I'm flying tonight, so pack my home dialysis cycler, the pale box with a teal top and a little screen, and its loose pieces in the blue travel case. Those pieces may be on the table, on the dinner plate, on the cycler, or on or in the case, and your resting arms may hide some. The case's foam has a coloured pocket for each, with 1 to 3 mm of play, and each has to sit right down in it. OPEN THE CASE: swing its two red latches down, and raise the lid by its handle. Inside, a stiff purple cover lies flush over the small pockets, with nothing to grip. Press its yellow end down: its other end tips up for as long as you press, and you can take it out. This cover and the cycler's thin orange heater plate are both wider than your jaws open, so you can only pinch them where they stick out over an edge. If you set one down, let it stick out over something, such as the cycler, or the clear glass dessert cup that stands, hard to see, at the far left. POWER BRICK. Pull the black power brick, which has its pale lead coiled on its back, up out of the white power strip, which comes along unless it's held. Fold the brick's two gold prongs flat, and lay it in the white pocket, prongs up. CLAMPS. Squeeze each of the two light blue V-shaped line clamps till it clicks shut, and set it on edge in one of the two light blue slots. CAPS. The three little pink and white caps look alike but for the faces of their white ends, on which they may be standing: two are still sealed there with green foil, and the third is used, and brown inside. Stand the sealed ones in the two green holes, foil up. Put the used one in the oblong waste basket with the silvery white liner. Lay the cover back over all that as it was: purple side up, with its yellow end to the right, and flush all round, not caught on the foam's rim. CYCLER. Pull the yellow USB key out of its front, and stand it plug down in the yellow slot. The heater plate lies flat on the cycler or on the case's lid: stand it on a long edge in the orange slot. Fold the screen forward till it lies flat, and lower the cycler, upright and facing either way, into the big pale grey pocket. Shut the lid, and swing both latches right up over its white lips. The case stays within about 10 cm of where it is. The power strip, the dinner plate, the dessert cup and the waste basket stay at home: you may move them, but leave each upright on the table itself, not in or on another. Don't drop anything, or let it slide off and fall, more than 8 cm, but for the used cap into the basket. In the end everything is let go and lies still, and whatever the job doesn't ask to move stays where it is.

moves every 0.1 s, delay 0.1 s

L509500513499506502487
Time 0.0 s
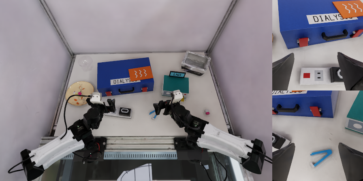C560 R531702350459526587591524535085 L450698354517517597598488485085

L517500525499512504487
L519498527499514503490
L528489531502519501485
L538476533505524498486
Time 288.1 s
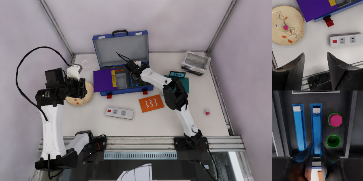C560 R496729402494585552599500510011 L423670353519571568596500473043

R497482506522500502490
R497483507516500500490
R497485507511499500490
R497484506509499500490
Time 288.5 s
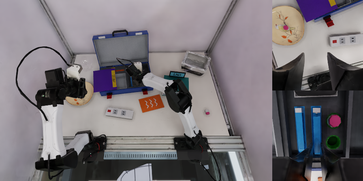C560 R496729402493577564600501510011 L423670353519571568596500473043

R498484505508499500490
R498481506508499500490
R498482505507500500490
R499482505506500501490
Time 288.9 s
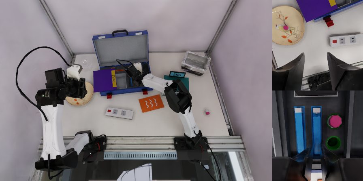C560 R496730402493576565599500511011 L423670353519571568596500473043

R499482505505500502490
R499482505505500502490
R499483505504500502490
R499485505504501502490
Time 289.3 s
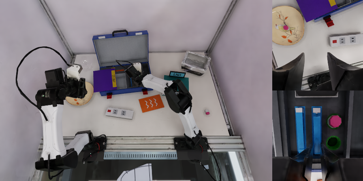C560 R496729402493575566599499511011 L423670353519571568596500473043

R499489506503501502490
R497495506502501503490
R495499505501500503490
R493500504501500503490
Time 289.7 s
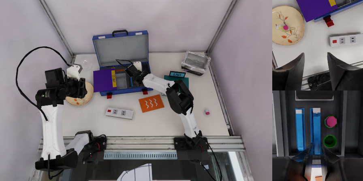C560 R497725402494573568599497511011 L423670353519571568596500473043

R493500503501500503490
R493500503501500503490
R494500504500500503490
R495500503
R495501502
R495501501
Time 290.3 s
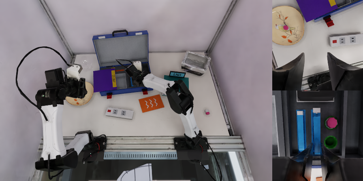C560 R496725403494572569599498511011 L423670353519571568596500473043

R496502501
R497504500
R498505499
R500506499
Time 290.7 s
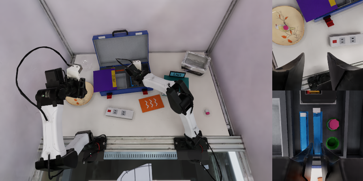C560 R495724403492572569599500512011 L423670353519571568596500473043

R500506499
R501504499
R501502500
hold
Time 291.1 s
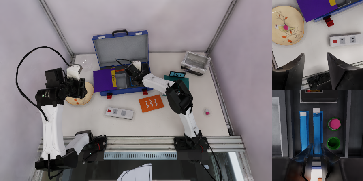C560 R495725403492572568599500512011 L423670353519571568596500473043

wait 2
R503501501
R505502503500501500490
R505503503
R505503503
R504503502
R503503501
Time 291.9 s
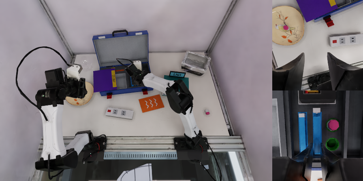C560 R495725404492572569599500511011 L423670353519571568596500473043

R503504500
R503504500
R503504499
R503505498
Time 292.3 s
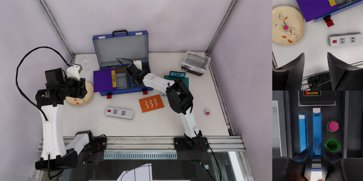C560 R495725404492572569599501511011 L423670353519571568596500473043

R503505497
R503504497
R501502498
hold
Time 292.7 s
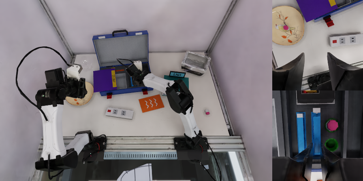C560 R496726404493572569599500511011 L423670353519571568596500473043

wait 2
R498500498
R496501496
R496503496
R496506497
R498509498
R497512498
R497511498
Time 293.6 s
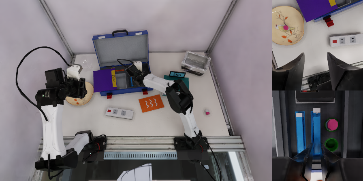C560 R496727404493573568599500511011 L423670353519571568596500473043

R497510498
R498510497
R499510496
R500509493
